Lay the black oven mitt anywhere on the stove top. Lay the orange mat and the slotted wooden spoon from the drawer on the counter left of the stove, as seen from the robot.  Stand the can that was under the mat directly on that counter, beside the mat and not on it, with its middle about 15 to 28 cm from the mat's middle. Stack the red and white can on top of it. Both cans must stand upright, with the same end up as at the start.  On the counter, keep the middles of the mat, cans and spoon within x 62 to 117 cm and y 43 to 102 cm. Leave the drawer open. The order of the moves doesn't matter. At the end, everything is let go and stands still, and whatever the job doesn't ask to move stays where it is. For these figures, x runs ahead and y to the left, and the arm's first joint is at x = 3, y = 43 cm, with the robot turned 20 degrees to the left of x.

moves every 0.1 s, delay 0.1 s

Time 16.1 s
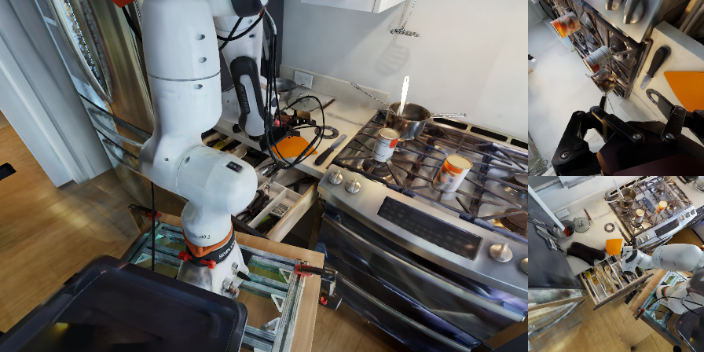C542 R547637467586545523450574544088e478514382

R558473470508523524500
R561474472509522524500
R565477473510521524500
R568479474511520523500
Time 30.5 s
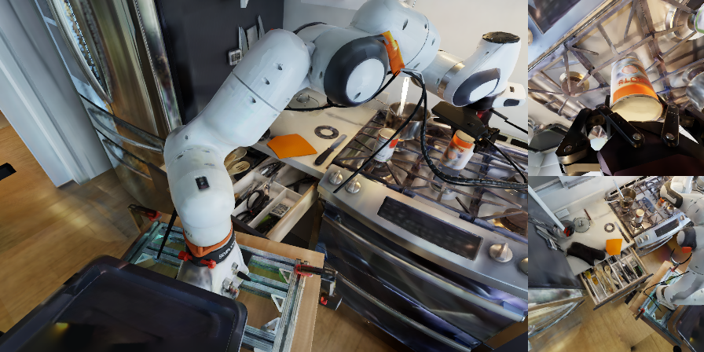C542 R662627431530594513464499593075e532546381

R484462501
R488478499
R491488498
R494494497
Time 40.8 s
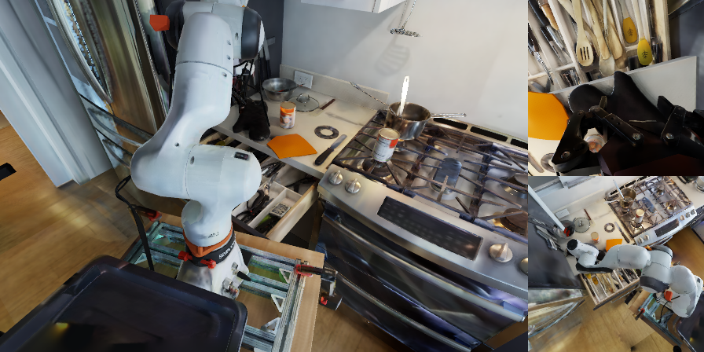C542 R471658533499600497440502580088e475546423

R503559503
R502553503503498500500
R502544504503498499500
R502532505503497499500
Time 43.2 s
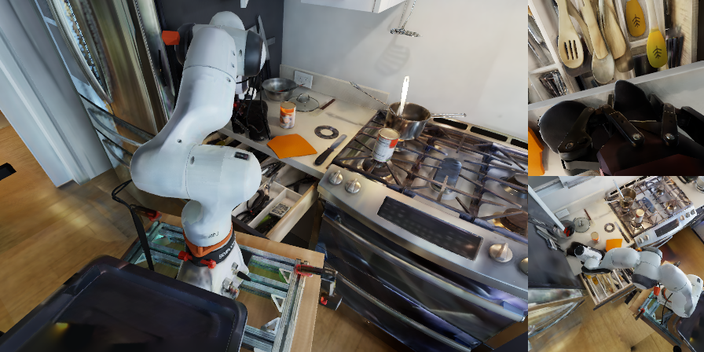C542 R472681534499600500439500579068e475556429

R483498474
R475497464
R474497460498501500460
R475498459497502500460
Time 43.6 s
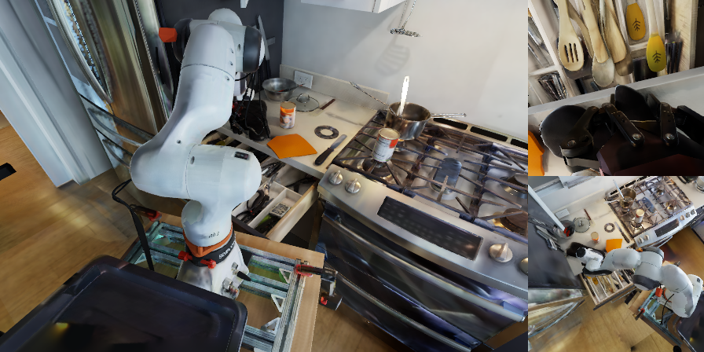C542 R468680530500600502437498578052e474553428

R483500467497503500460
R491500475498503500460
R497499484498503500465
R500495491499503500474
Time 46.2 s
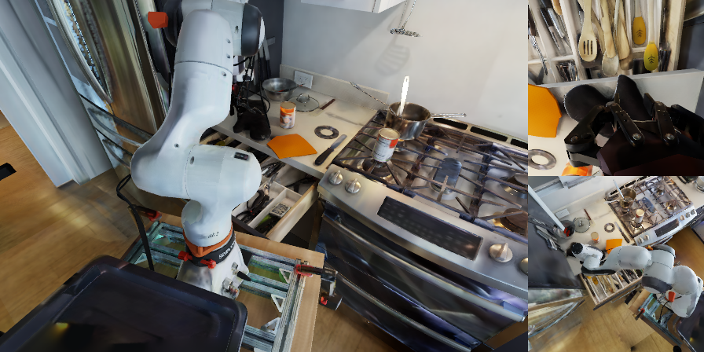C542 R472658530501600501427500568056e475542421

R496497503498497502532
R495500502498498502523
R496500502498498502515
R497500502498498502506
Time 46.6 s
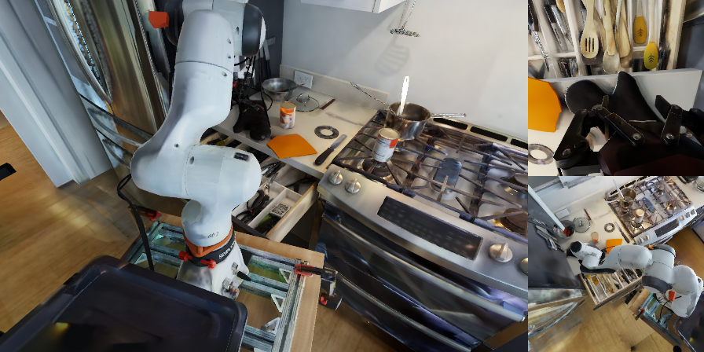C542 R472657530501600501426500567085e475542421

R498500503
R498500503
R499501503
R499501502
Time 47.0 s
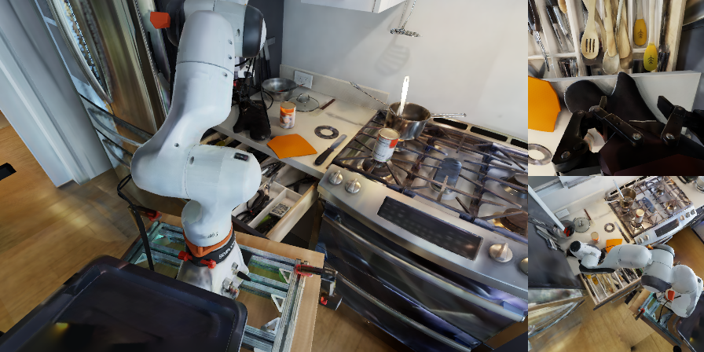C542 R471657531500600500425500566088e475543421

hold
hold
hold
hold
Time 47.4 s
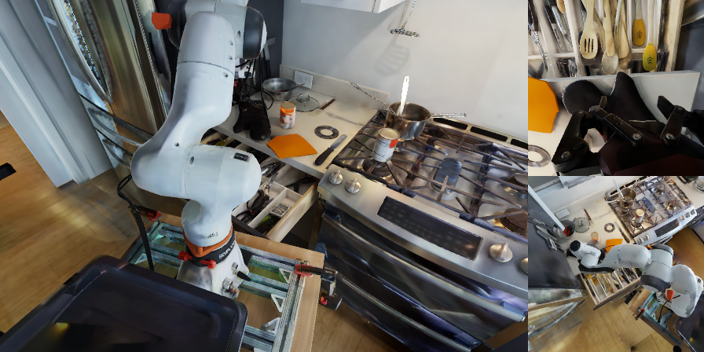C542 R471657531499600499425500566088e476544422

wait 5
R500509499
R501520498500498500500
R501537498
R502551499501497500500
R503554502502497500500
R504552503502498499500
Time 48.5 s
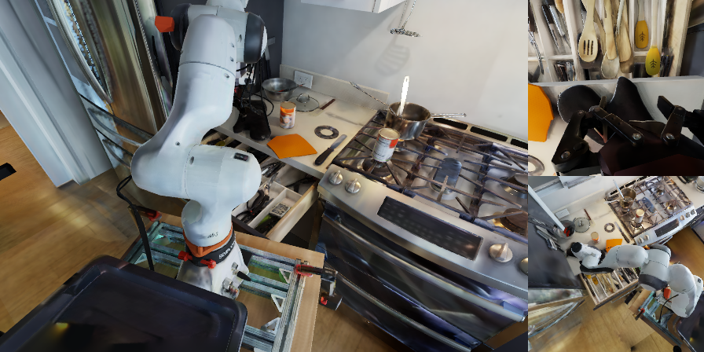C542 R470666530498600497424500565088e476547424

R505541504502498498500
R505530506503499498500
R505517508503499497500
R505508508503499497500
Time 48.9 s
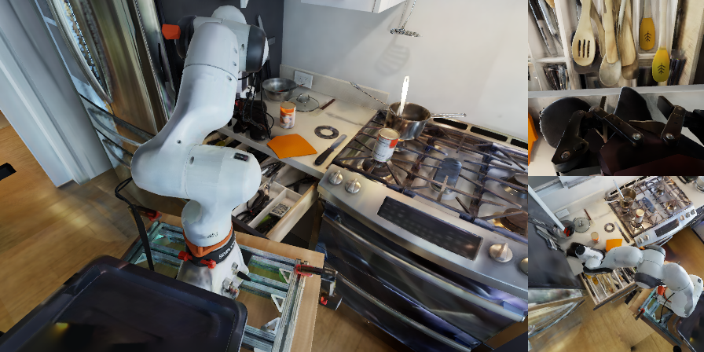C542 R470679529497600497424500565088e477553427

R505503508503498497500
R505501507503498497500
R505502507503498497500
R505502506503499497500
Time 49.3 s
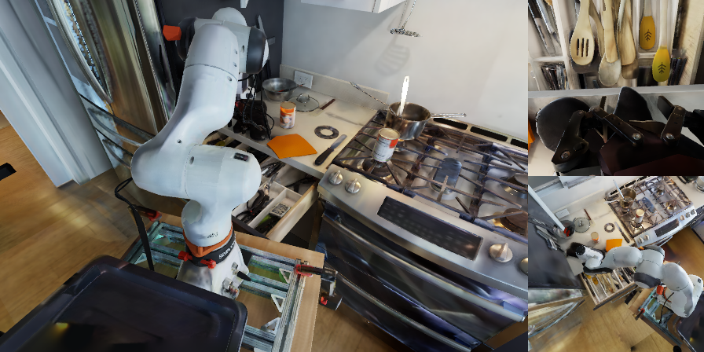C542 R470679530497600498423499564088e477554428

R504503505502499497460
R502503503501500498460
R501502502501500499460
R500501501501501499460
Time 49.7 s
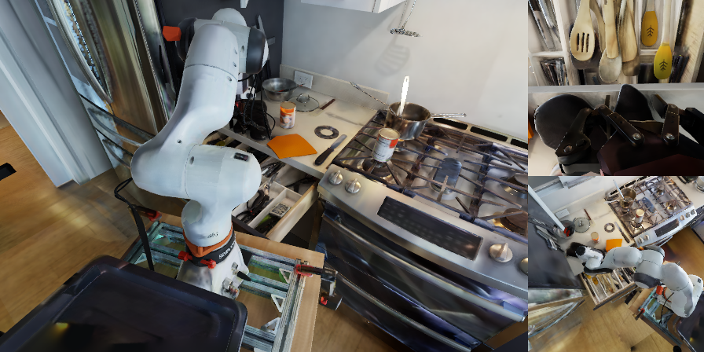C542 R471680531499600499422500563071e477554428

R500500501500501500460
R499500500500501500460
R499500500500501500460
R499500500500501500460
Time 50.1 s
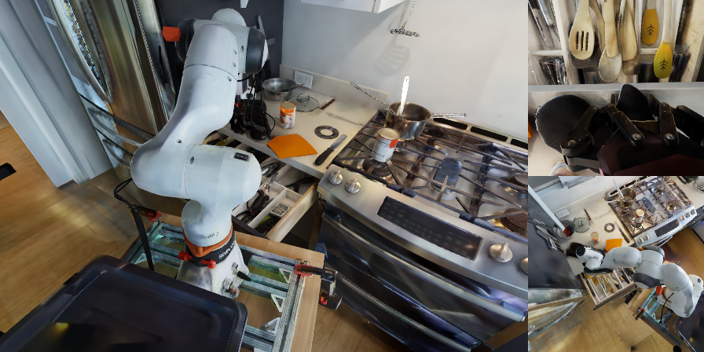C542 R471680531499600500423500563058e477554428

hold
hold
hold
hold
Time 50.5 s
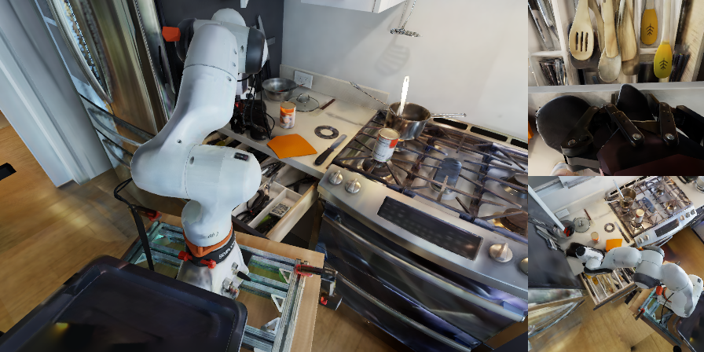C542 R471680531499600500423500564058e476554428

R495500491
R491500482
R485499471
R481498461
R479498455498499500460
R479499452498500500460
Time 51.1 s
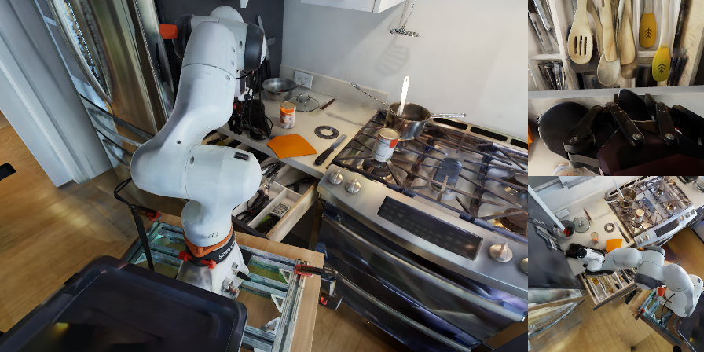C542 R469680528500600501423499564046e476551427

R486500460498500501460
R493497471498500501465
R500493480499500500475
R502490485499501500484
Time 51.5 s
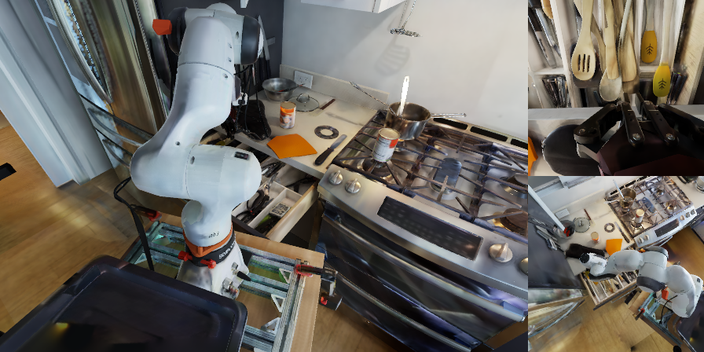C542 R464682521500600500422500563007e474548425

R500500500500500500493
R500500500
hold
hold
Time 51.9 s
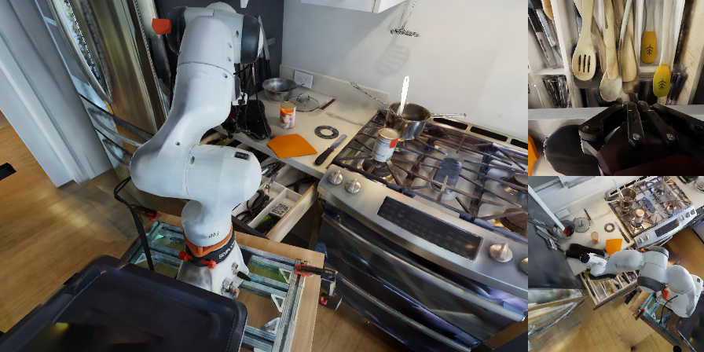C542 R464682521500600500423499563000e474547424

Re500501500
R500500500e500500500
Re500500500
Re500500500
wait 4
R500489500
R500478500
R504458500
R509441498500500499500
R533443500502501497500
R556453501504502496500
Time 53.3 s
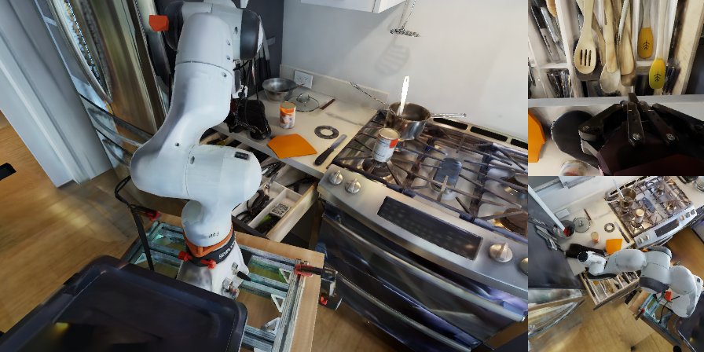C542 R466670524502600503423499564000e475543422

R578473500505502495500
R589490499506501494500
R590499501507501493500
R586502504508501493500
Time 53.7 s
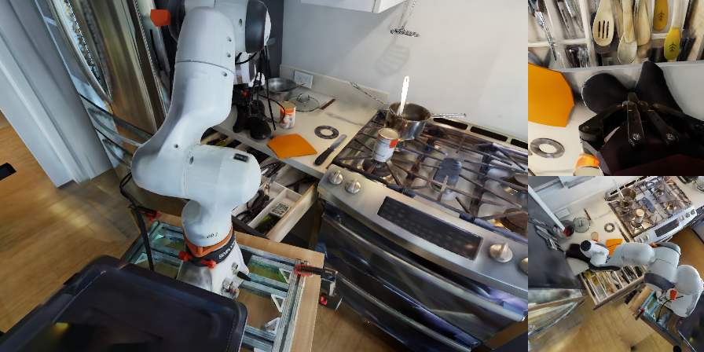C542 R492663527509599509426500567000e479539418

R574503506508500494500
R565504508507500495500
R550504507506499496500
R539504508505499497500
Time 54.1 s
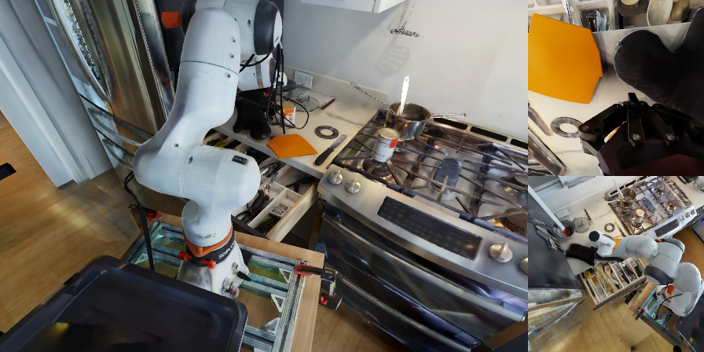C542 R515663528516598515428501569000e485540418

R522503508503498498500
R510502507502498499500
R503502506
R502502505
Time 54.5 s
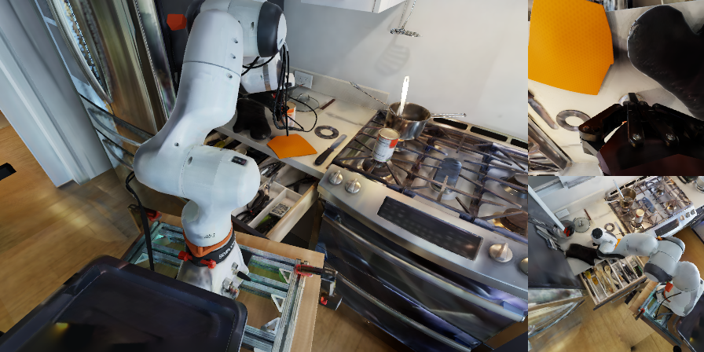C542 R520663529517597517428500569000e486541418

R501502504
R501502504
R501502503
R501502502
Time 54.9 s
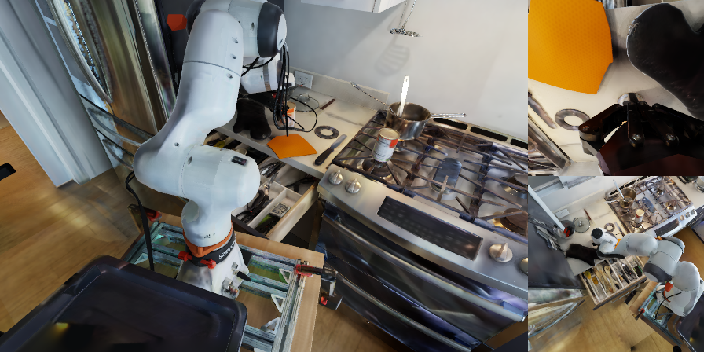C542 R520663530517597518427500569000e487542418

R501501501
hold
hold
hold
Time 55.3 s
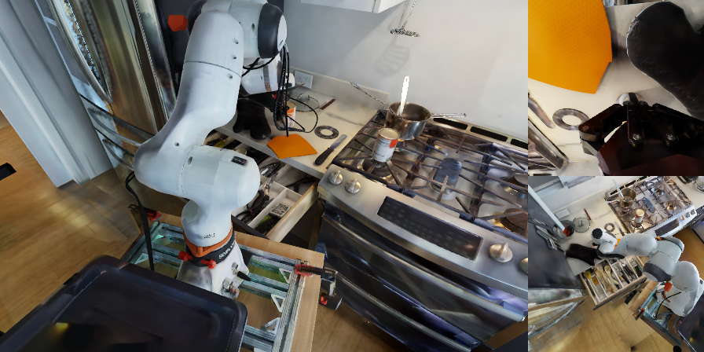C542 R520663530517597518427500568000e487542419

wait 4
R498511500
R498521501
R496535501
R495544501
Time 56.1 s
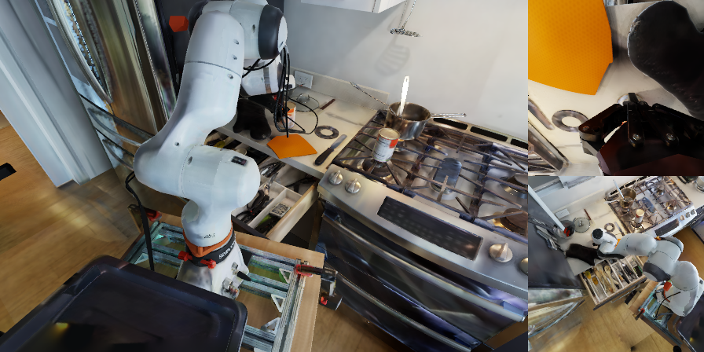C542 R520666530517597518427500568000e487543419

R487537497
R479526493
R472511490
R468501485
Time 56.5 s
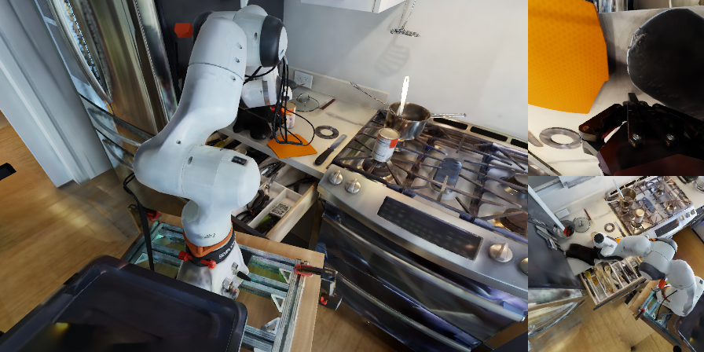C542 R516677529515597519425499567000e487548423

R468496480
R468493475499503499500
R468491472499503499500
R468491470499503499500
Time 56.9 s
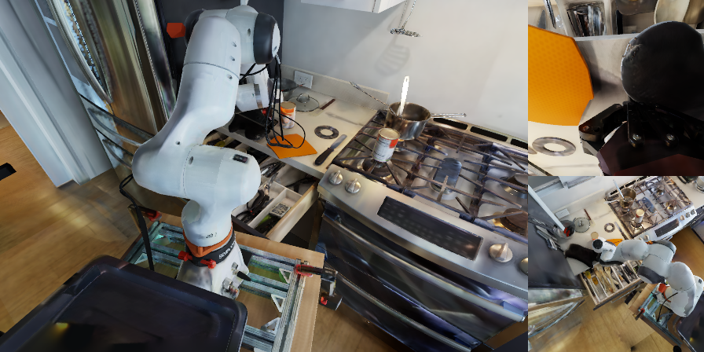C542 R507679528515597519425499566000e483547423

R470491470500503499500
R472491471500503499500
R482491475500503499500
R491491480499503499500
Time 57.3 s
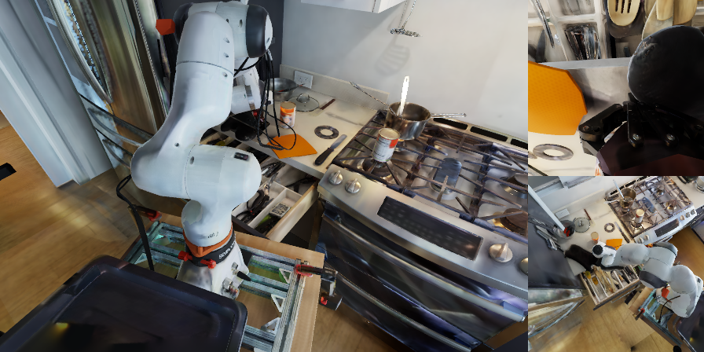C542 R497679523515597519425499566000e479543421

R498492484499503499500
R501492486500503498500
R501493487500503499500
R500493488
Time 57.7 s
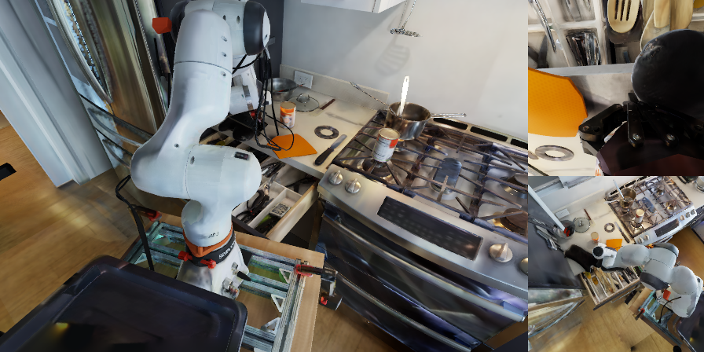C542 R496678521516597519426499567000e477542420

R499493490
R499494493
R499497496
hold
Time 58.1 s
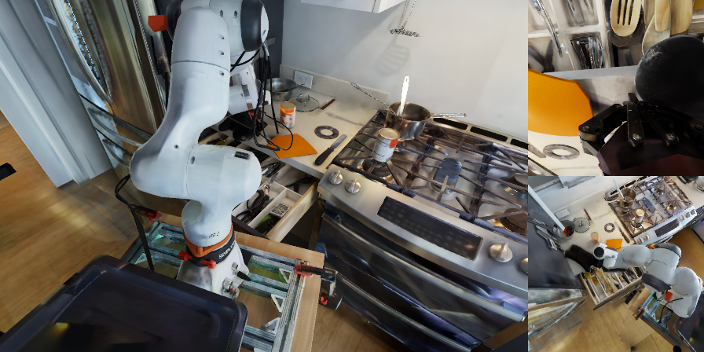C542 R496676519517597518427500568000e476540419

hold
R501502502
R501502503
R500502503
R500502503
R500502503
R500502503
R500502503
R500502503
R501492502499499498500
R503482502499498497500
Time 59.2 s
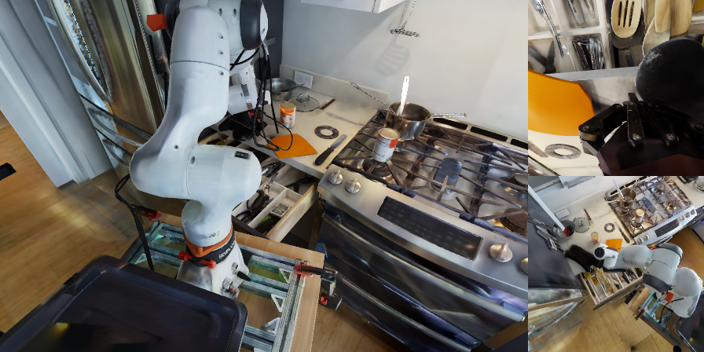C542 R496676518517597519427500568000e476538418

R503464499498495494540
R503448494497493491540
R491448486495487482540
R478454478493481475540
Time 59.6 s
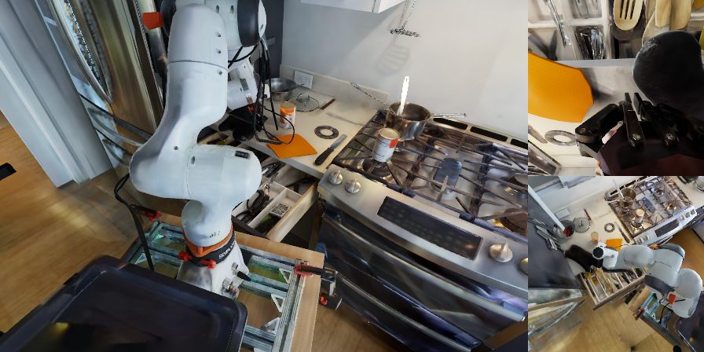C542 R497666521524595521422506562021e472535415

R464471470492478469540
R456484466491476467540
R457491466492476466540
R461493468492475465540
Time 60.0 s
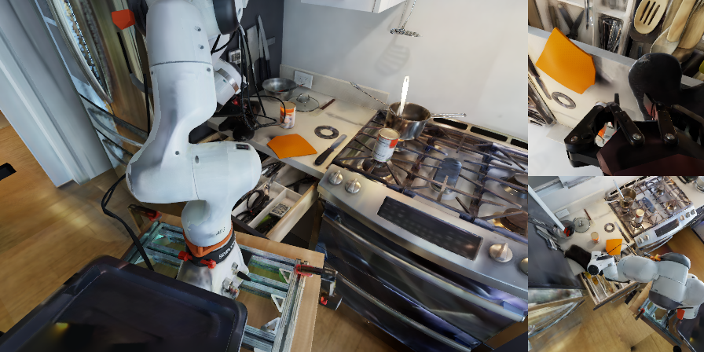C542 R483660515549584524416538538056e460531410

R467494471493475465532
R470495474493475465523
R473499477493475465515
R474503480493475464506
